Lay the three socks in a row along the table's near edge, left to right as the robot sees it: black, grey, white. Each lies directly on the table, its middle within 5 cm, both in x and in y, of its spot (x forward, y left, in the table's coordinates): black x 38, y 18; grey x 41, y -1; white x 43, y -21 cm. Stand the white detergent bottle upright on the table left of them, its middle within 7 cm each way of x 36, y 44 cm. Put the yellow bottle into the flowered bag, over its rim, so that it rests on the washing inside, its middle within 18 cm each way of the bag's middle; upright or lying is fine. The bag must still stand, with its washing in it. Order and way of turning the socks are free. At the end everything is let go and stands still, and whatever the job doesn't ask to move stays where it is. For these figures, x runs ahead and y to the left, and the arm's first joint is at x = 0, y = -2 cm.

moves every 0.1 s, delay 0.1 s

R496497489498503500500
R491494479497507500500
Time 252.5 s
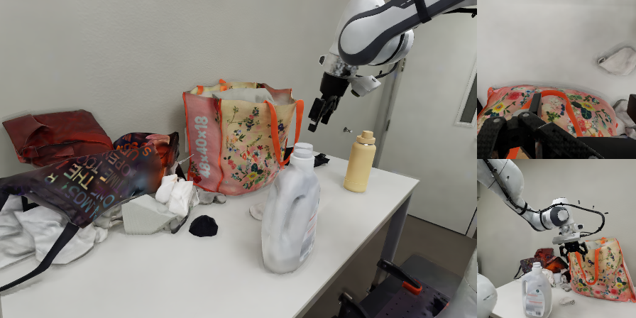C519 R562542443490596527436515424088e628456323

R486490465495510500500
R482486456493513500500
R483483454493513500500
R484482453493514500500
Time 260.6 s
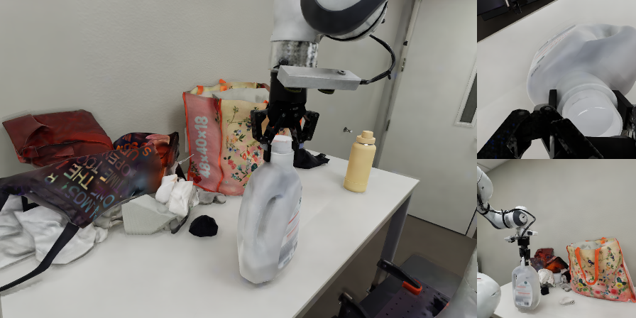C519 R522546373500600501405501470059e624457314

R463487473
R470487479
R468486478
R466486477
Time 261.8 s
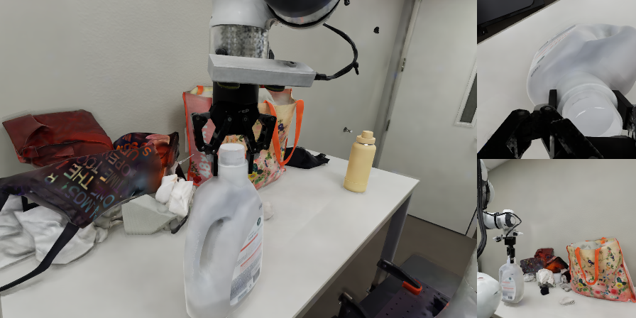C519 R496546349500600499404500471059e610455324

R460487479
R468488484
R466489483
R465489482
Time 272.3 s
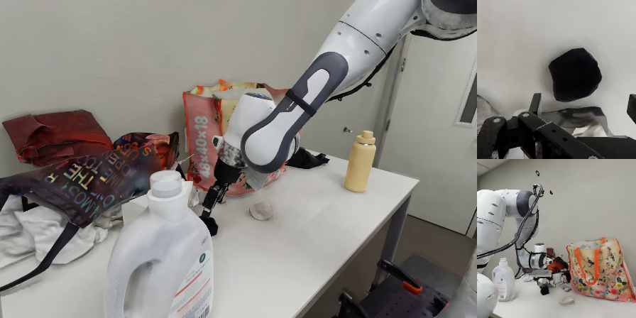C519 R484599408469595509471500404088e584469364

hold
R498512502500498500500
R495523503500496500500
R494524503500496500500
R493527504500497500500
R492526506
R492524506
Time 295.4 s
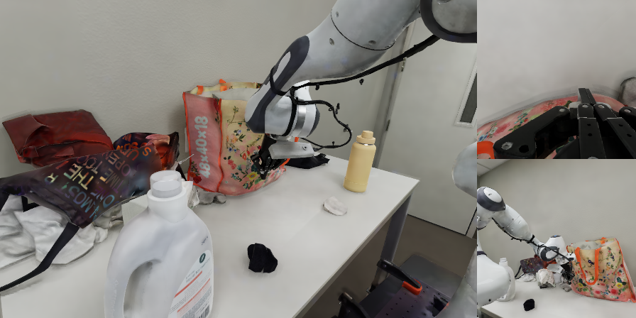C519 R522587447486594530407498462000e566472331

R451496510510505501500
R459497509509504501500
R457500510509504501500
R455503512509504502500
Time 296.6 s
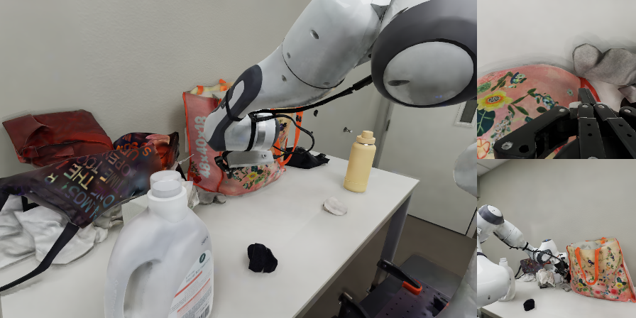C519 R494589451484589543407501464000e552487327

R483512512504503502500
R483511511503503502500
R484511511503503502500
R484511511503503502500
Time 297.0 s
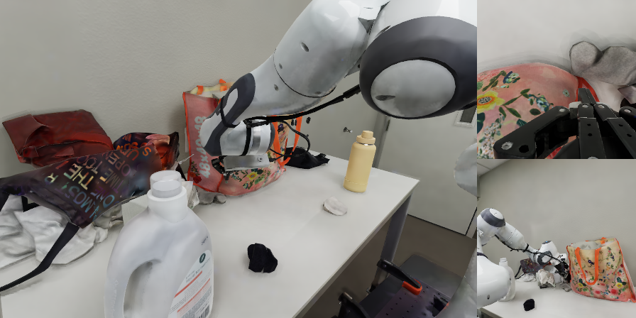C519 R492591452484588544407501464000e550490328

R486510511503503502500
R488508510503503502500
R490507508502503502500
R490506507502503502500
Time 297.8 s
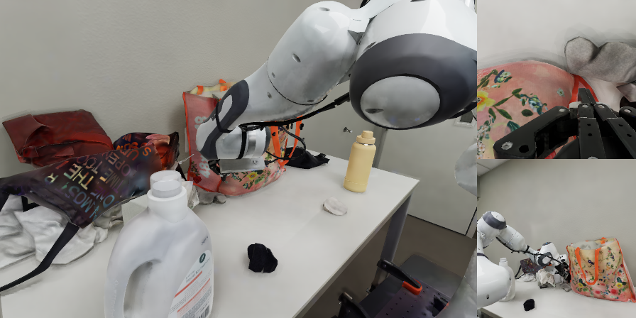C519 R489593454484587546406500466000e548493329

R497502503
hold
R500498500
R500497499
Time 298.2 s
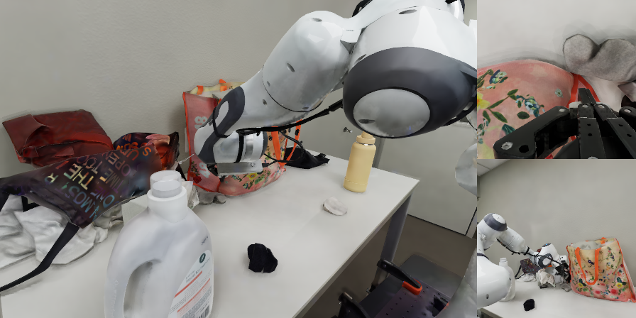C519 R488594455484587547406500467000e546495330

R501498498
R501498498
R501498498
R501498498
R501498498
R501498498
R501498498
R501499498
R502499498
R502500498
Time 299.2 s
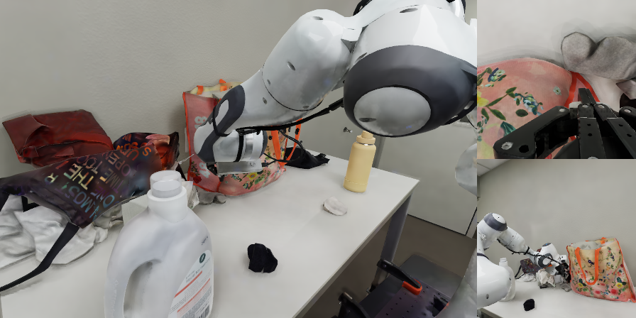C519 R487594455483586547406500467000e547495330

R503501499
R503501499
R502501499
hold
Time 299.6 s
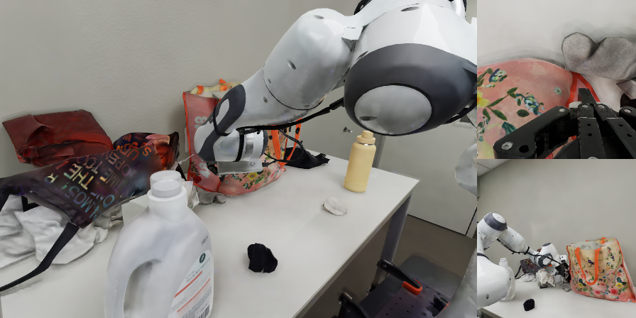C519 R488594455483587547406500467000e547494330

R497510501
R494521503
R492530506
R490536510
R490532514
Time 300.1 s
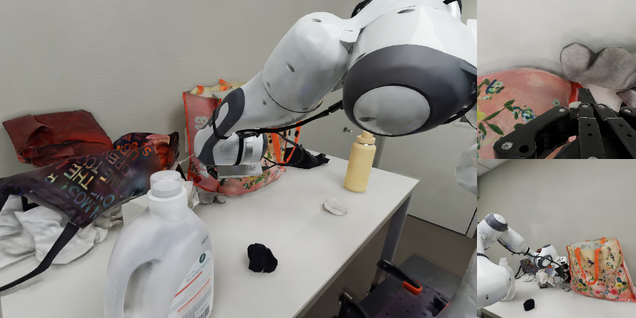C519 R488598454483587545406499467000e546495331

R490527514
R491522513
R491519511
R492517509
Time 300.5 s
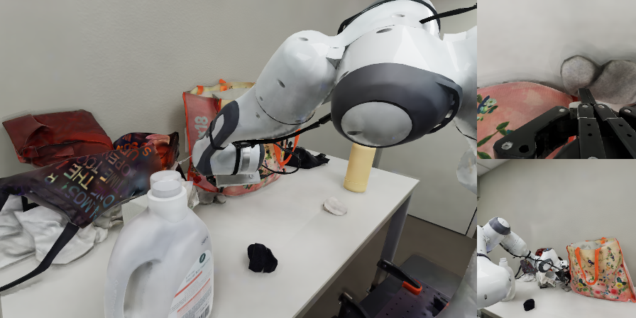C519 R487605455484588545406500467000e544499334

R493516509
R498513506
R501510503501499499500
R513508494499498499500
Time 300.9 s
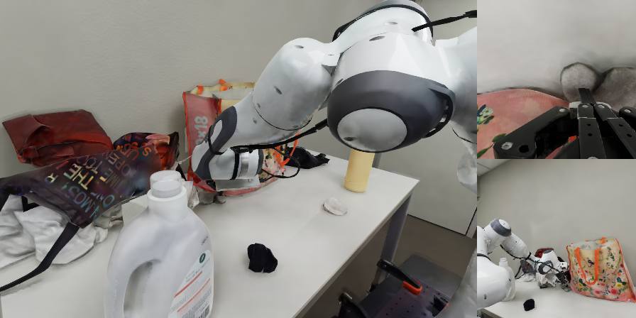C519 R487608455484588546406500467000e543500334

R525507486497497498500
R530505481495497498500
R534502475494496498500
R536500470493496498500
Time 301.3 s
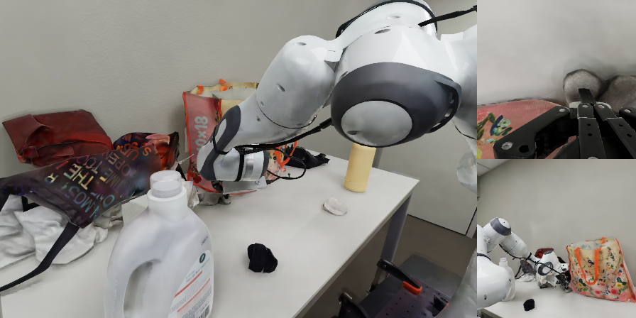C519 R495610452485589543406502465000e545497334

R539500466492495498500
R532500471493496499500
R534499471493497499500
R537499472493497498500
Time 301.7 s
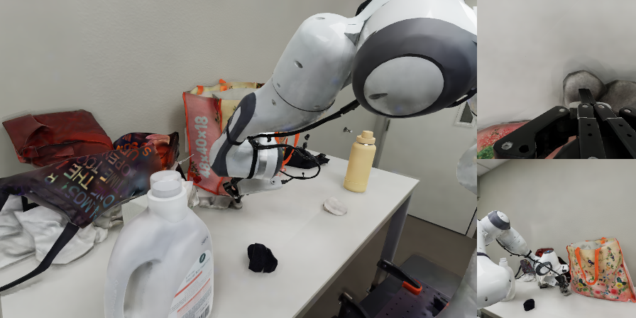C519 R504610445486592537408501462000e550490333

R541500471493497498500
R534500475494497498500
R535500475493498498500
R537500475493498498500
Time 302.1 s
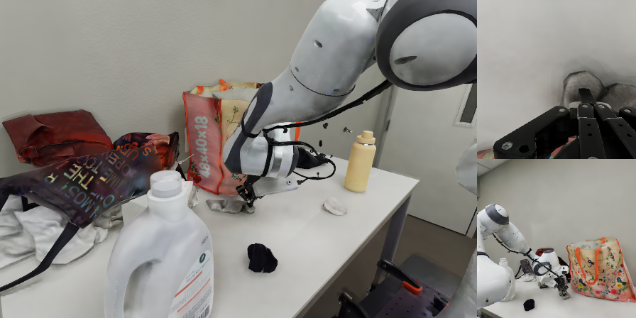C519 R516610438488594531409501460000e556482332

R541500473492497497500
R534500476493497497500
R535500475492497497500
R536500474492497497500
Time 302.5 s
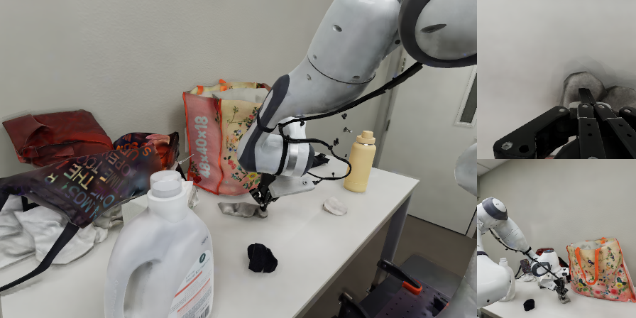C519 R527610433490596526409501458000e561477331

R541501473491497497500
R534500477492497497500
R535500477492497497500
R536500476492497497500
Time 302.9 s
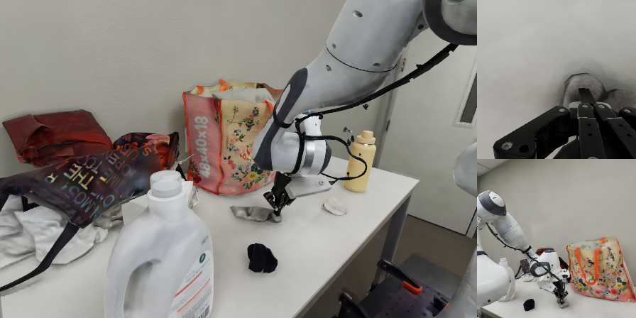C519 R538610427492598520410501456000e567472331

R541500474492497497500
R533500478493498498500
R534500477492498498500e519488497
R535500476492497497500e519488496
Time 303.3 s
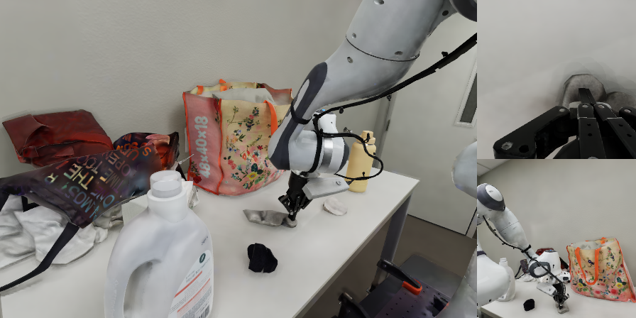C519 R549610421494599513411501455000e573468331

R539500476492497496500
R533500480494498497500
R530500482494498497500
R526500485495498498500
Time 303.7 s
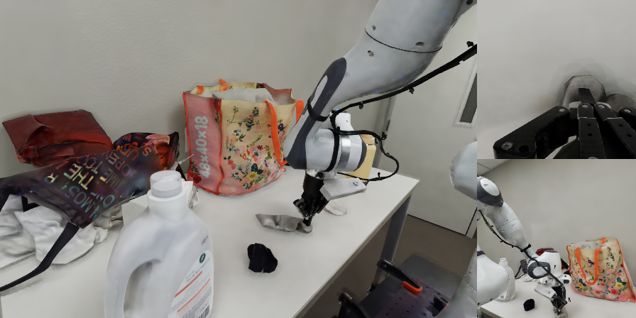C519 R559610414497600507412500453000e578465330

R523500487495498497500
R520499489496498498500
R517499491497499497500
R515499493497499497500
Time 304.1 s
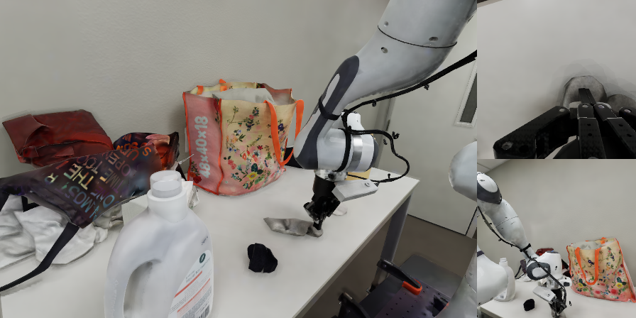C519 R565611411497600503412499452000e581463329

R513499494498499497500
R513499496498499497500
R513499496498499497500
R514499495498499497500
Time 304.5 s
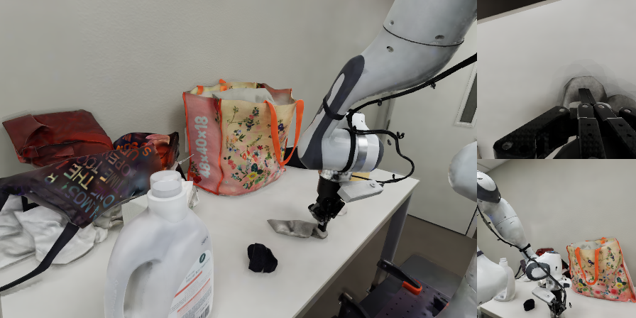C519 R567611409498600502412499452000e582463329

R512499496498499497500
R510499497498499498500
R508498498
R507498499e492504492
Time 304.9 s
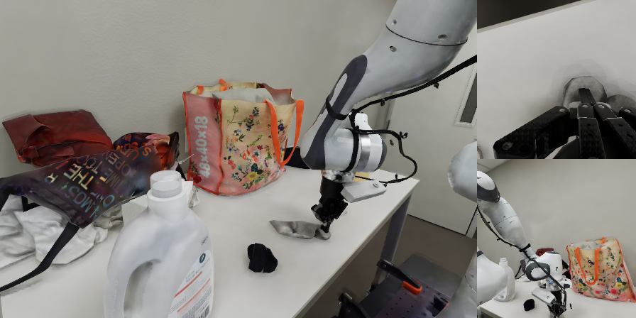C519 R569611408498600501413499451000e582462328

R506499500e492504492
R505499500
R504498501
R504498502
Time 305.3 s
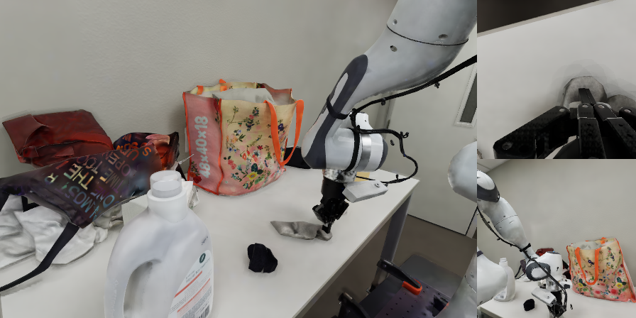C519 R570611408498600500413498451000e582462328

R502498502
R501498503
R499499503
R498499503
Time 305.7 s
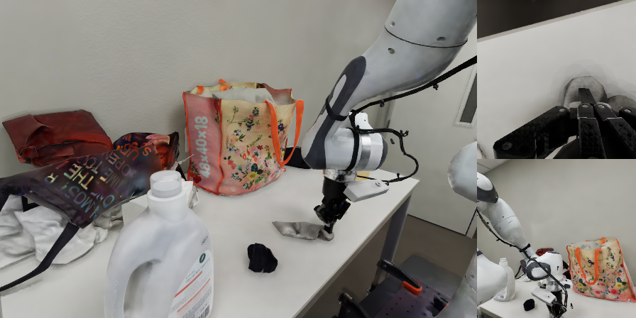C519 R571611408501600499413500451000e581463326

R497499502
R496499502
R496499501
R497500501
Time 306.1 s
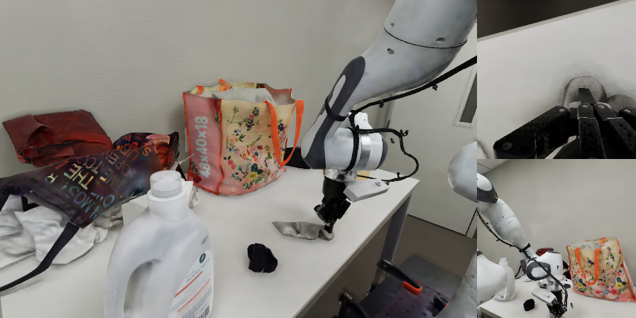C519 R571610408500600500413500451000e580464326

R498500500
hold
hold
hold
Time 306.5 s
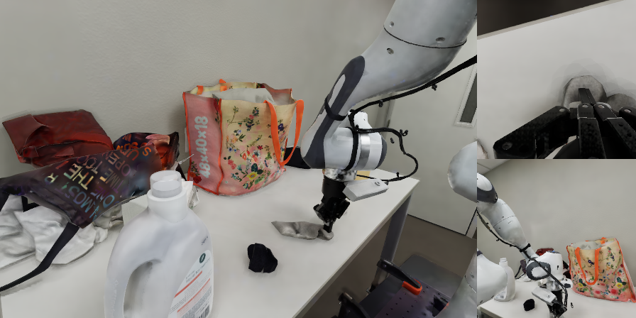C519 R571610408500600500413500451000e580464326

hold
R499490500500500500540
R499480500500500500540
R501463501500500500540
R505450502501500498540
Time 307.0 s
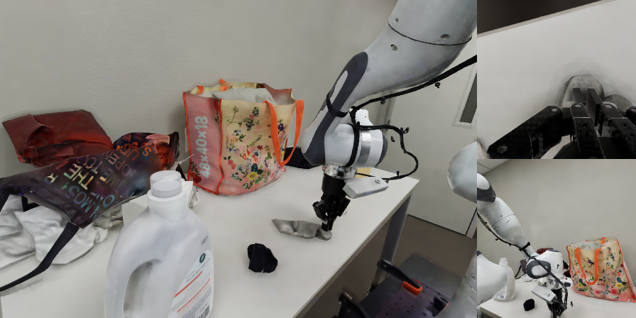C519 R569606408497600499413497452020e581464321

R511441506502499497540
R516436508502499496540
R522435510502500495540
R525436511502500495540
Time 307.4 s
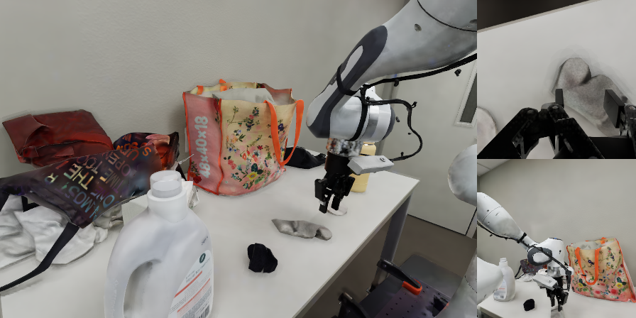C519 R570592410496600499413496451051e582466309

R522456508501501495532
R517475503501501496523e500506486
R513491499500500496514e502502494
R511499497499500496505
